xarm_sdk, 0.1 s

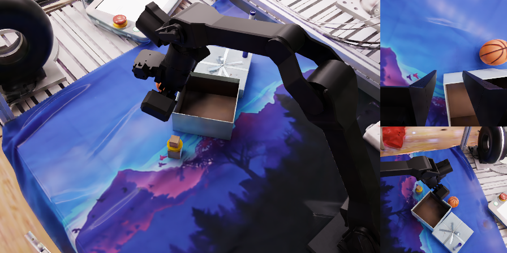R 488 90 94, 24 13 -96, 49 -87 0, 42. Camera 46 397 711, 45 -40 -80, -64 -76 1
arm.set_servo_cartesian([487.5, 89.8, 94.1, -179.9, -15.7, 29.5])
arm.set_gripper_position(417)

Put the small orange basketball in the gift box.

arm.set_servo_cartesian([546.8, 48.6, 88.6, -180.4, -21.0, 25.5])
arm.set_gripper_position(419)
